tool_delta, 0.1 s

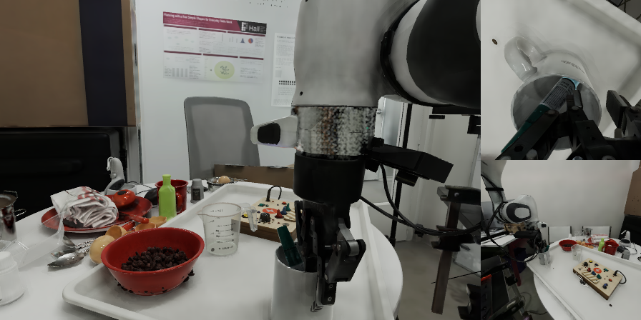R 97 211 312, 0 100 0, 16 0 -99, 29. Camera 293, 0 18 98, 100 -2 0

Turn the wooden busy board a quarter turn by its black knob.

R502501499500500500499
